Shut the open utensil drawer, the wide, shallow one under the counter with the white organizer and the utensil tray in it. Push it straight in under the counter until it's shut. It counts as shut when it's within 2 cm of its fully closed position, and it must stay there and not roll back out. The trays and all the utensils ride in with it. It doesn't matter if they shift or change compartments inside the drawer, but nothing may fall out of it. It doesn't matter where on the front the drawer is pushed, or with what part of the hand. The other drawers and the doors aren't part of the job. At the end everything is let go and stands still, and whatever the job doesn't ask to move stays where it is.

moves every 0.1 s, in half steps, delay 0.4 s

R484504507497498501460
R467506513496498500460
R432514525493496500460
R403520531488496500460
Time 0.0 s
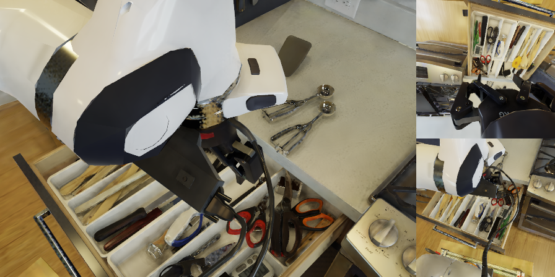C548 R503610334512596523422495563088e415531230

R369530535485494503460
R347536531482494503460
R336542523482494503460
R333546516481494501465
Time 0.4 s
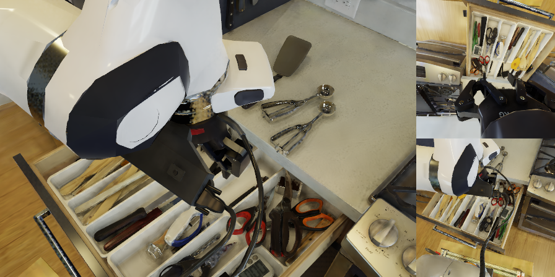C548 R498611336512597521421497561060e415531230

R335552508481494501475
R337558505481494501485
R342564501480494502495
R345572500480494502500
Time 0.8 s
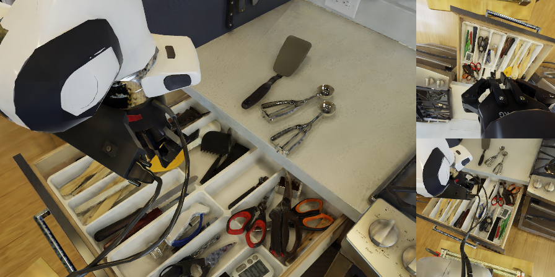C548 R477617343510599513418501557020e415531229

R349580497477494503500
R349586497477494503500
R352594499476494505500
R354598508479494504500
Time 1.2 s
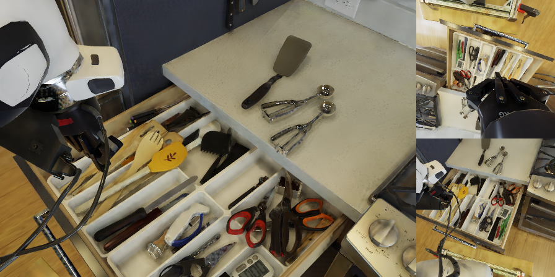C548 R452626344511599505415507551000e416531229

R359610511480494507500
R361620512480494507500
R369632510477494507500
R377640509477494507500
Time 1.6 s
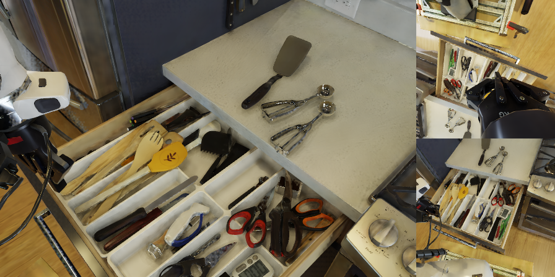C548 R431639342511599494412513546000e419528235

R400644513477494507500
R413644514478496510500
R428636516481500512500
R437628517485504514500
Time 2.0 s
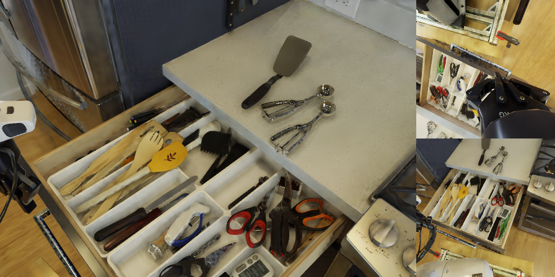C548 R413656341512598486410517540000e423523254

R451612516490506513500
R466596515492508509500
R475574511495506504500
R481556512
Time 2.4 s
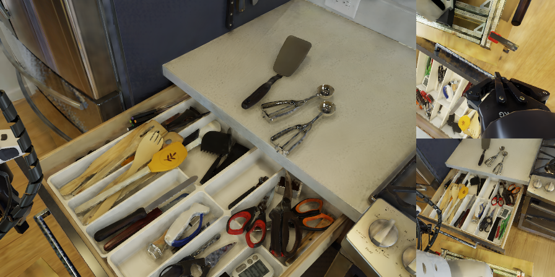C548 R403675341514597479408521533000e434524284

R486536513
R492522514
R495512513
R499506513
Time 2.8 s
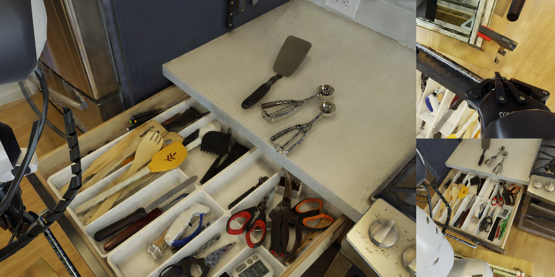C548 R399689341510596474408518534000e443532305

R499502513
R499502513
R500502512
R500502512
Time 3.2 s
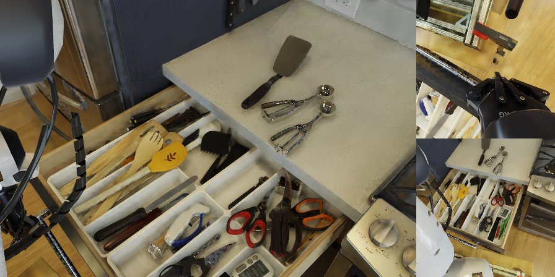C548 R398692341509596473408518534000e443535309

R499502509
R499502506
hold
hold
hold
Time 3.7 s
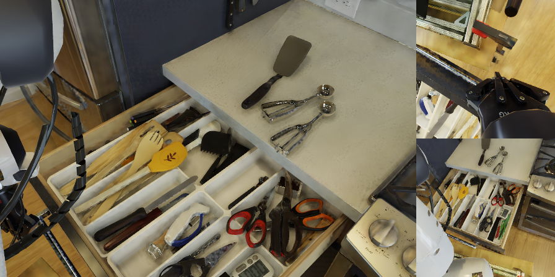C548 R398692342510596474408518534000e443536309

hold
R507500504
R511500509502500501500
R520500517504502500500
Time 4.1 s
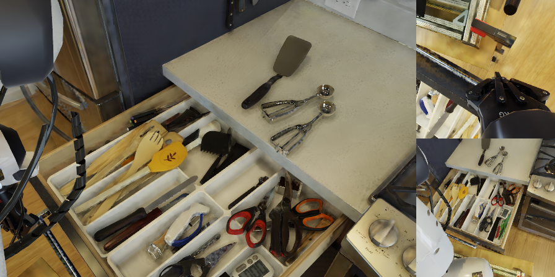C548 R398693343510596475408518535000e443536310

R528498523
R537498531505502499500
R544496535508502498500
R554496546509502496500
R567494553511504497500
R589492573515506495500
